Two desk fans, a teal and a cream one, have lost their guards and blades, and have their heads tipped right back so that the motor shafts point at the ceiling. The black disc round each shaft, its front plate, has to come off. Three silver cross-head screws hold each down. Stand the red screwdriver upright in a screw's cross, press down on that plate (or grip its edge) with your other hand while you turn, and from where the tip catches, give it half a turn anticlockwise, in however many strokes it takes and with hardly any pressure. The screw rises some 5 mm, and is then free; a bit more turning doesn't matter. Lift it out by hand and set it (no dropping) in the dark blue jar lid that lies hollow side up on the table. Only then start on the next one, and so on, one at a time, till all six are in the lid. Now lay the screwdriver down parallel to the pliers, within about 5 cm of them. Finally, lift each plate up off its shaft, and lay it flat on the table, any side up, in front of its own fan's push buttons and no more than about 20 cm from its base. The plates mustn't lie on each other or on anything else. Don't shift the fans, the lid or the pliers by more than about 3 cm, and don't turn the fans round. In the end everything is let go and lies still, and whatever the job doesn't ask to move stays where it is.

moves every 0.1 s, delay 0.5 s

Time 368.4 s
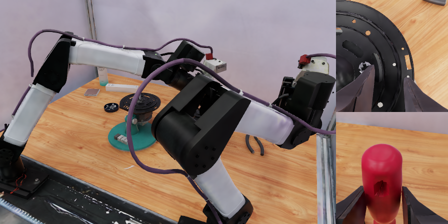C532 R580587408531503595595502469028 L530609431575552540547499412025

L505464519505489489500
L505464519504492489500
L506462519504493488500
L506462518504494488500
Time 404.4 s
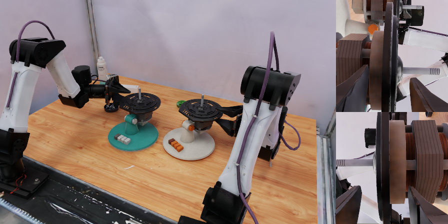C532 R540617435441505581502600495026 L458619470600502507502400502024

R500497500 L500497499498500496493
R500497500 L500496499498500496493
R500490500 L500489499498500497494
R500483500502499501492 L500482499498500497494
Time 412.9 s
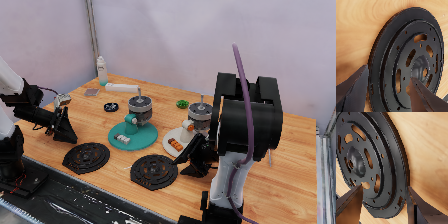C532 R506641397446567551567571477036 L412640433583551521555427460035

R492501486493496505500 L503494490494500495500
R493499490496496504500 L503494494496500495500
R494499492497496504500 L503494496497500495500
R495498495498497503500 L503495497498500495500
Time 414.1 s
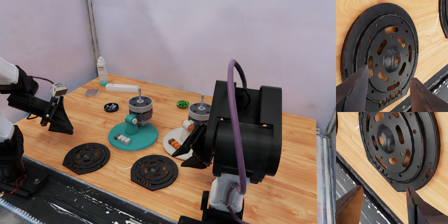C532 R505630395441565548565573480036 L412629431585549518552424461035

hold
hold
hold
hold
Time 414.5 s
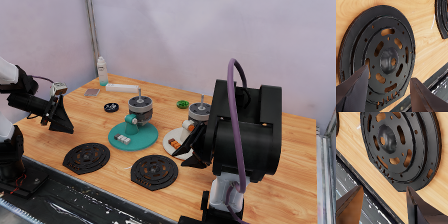C532 R505630395441565548565573480036 L412629432586548519551424461035

hold
hold
hold
hold
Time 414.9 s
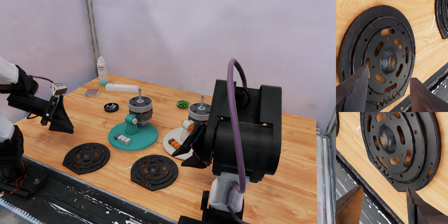C532 R505630395441565548565573480036 L412629432586548519551424461035

hold
hold
hold
hold
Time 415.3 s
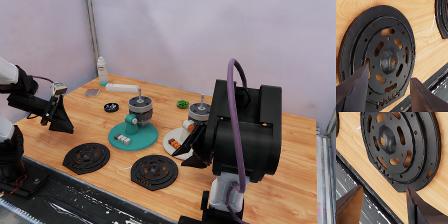C532 R505630395441565548565573480036 L412629432586548519551424461035

done
